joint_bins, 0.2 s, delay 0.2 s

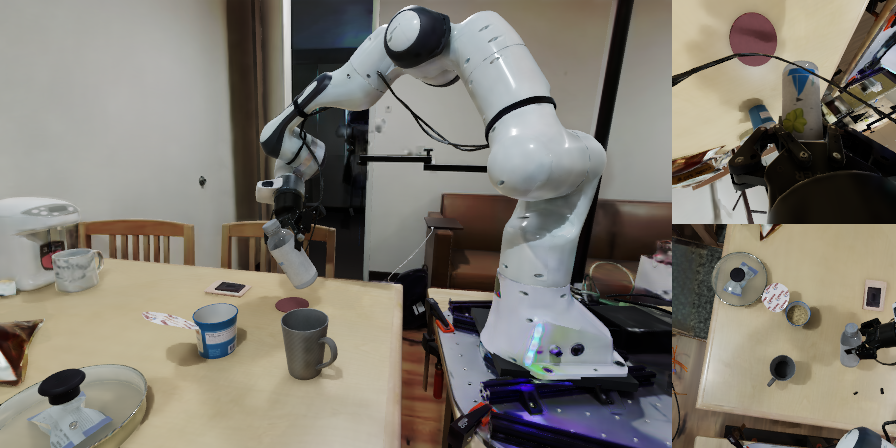R joints -44 35 14 -101 26 96 -109, 493 -145 164, -19 74 -64, -88 17 45, 61. Camera 255 610 416, 15 -96 -23, -99 -16 2

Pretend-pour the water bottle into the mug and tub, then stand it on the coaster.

118 136 132 132 132 126 95 59
